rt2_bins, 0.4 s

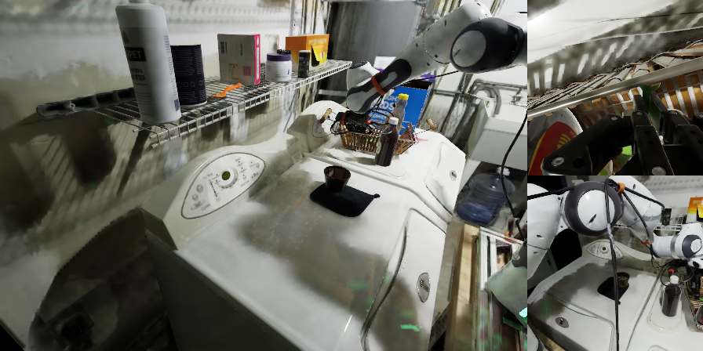R 555 -467 40, -16 -27 -95, 98 -13 -13, 8. Camera 287 661 505, 49 -69 -53, -80 -59 3

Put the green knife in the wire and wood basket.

0 128 129 127 127 128 129 255
